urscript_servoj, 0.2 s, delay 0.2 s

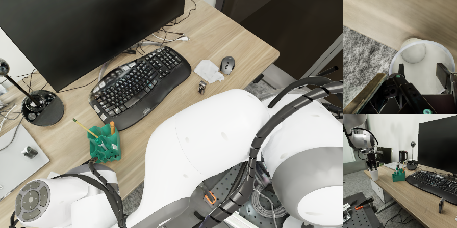R joints 10 48 40 -95 -38 128 -146, 488 469 101, 0 0 -100, 51 -86 0, 52. Camera 309 311 857, 34 -30 -89, -64 -77 1
servoj([0.1784, 0.8379, 0.6970, -1.6550, -0.6617, 2.2280, -2.5431])
rq_move(105)

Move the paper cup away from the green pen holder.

servoj([0.1871, 0.8599, 0.6917, -1.6368, -0.6730, 2.2238, -2.5399])
rq_move(106)
